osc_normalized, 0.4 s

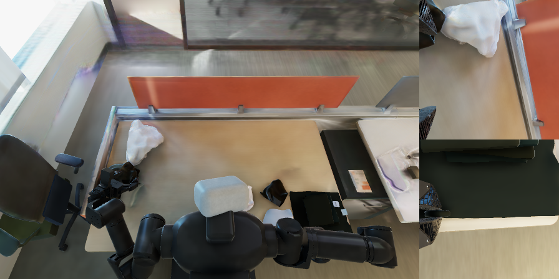R 74 -558 21, 2 -38 -93, -100 1 -3, 9. L 383 440 258, 76 -32 -57, -40 -92 -1, 92. Camera -134 37 1366, 55 -1 -83, -1 -100 1

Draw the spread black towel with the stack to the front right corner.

[-0.001, -0.003, -0.006, -0.002, 0.002, 0.008, 0.23, 0.000, 0.000, 0.000, 0.000, 0.000, 0.000, -1.00]
